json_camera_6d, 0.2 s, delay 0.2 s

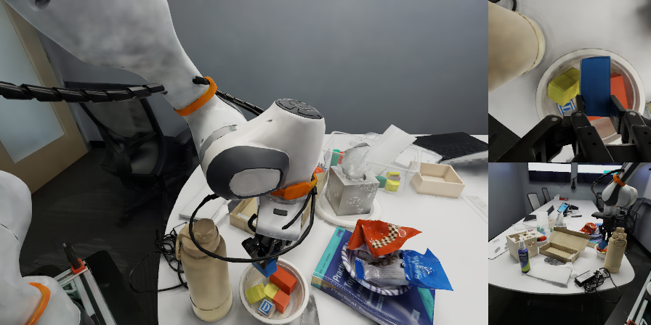R 52 208 518, -7 83 56, 83 -26 49, 29. Camera 587, -3 -85 -53
{"arm": {"position": [0.052, 0.208, 0.518], "rotation": [-0.548, -0.498, 0.671, 0.834, -0.263, 0.486], "gripper": 0.029}}

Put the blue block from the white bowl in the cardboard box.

{"arm": {"position": [0.054, 0.208, 0.516], "rotation": [-0.542, -0.490, 0.682, 0.837, -0.247, 0.488], "gripper": 0.000}}
